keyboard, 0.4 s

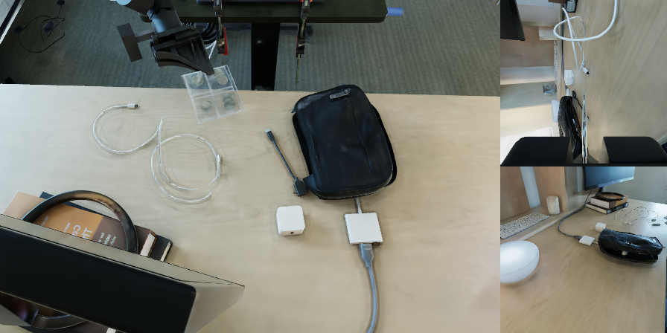R -85 503 484, 41 30 -86, -15 95 26, 3. Camera 565, 0 89 46, 100 0 0

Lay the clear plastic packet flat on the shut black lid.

> d51 r34 s25 k1 e8 l3 x3
